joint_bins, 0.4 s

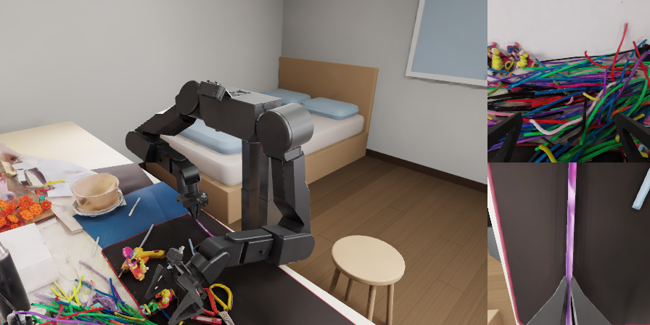R joints -26 52 97 -136 -21 -7 71, 97 -134 25, 3 20 -98, 100 -9 1, 3. L joints -2 -5 1 113 5 1 -43, 439 232 116, 92 1 -38, 1 -100 -1, 99. Camera 684 778 730, -61 -67 -41, -74 67 0

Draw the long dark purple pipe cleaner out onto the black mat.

128 129 128 129 129 128 126 56 128 128 128 128 128 128 128 252
